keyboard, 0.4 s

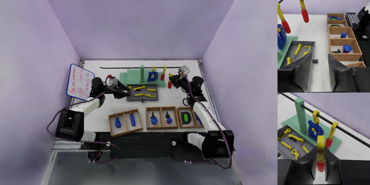R 208 695 537, -58 11 81, 80 -11 59, 12. L -72 722 442, 100 0 3, 3 -1 -100, 34. Camera 950, -1 86 52, 100 1 0

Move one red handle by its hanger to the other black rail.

R> a43 r3 s18 k1 q11 j1 x12 L> x1
